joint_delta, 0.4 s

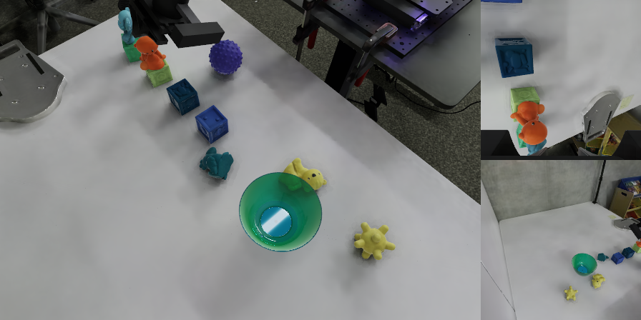R joints -19 147 132 -47 4 -107, 566 -254 193, 42 -23 -88, 90 0 44, 36. Camera 756 258 627, -29 -34 -89, -75 66 -1

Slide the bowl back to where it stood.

R555437478461485509498
